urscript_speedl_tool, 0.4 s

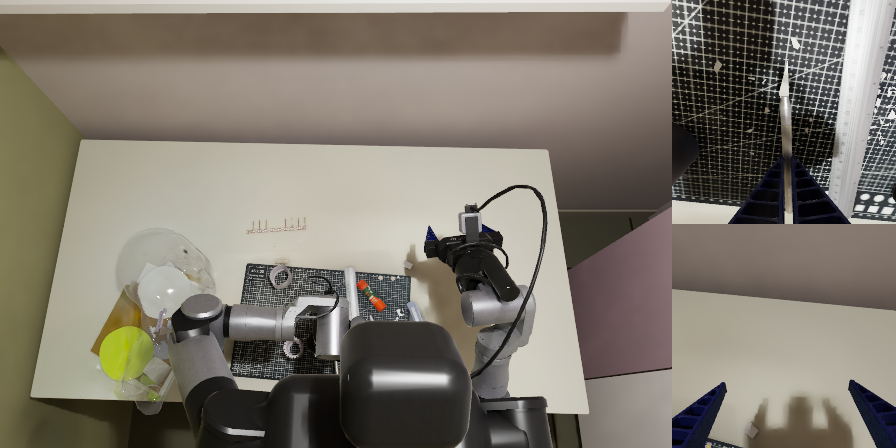R 260 1109 401, -13 56 81, 99 2 15, 103. L -13 1329 150, 0 100 1, 100 0 10, 7. Camera 1354, -1 94 34, 100 1 0

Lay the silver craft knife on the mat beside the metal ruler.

speedl(in_tool([0.000, 0.000, 0.000, 0.00, 0.00, 0.00]), a=5) # right
rq_move(0) # right
speedl(in_tool([0.000, 0.001, 0.020, 0.00, 0.00, 0.00]), a=5) # left
rq_move(249) # left
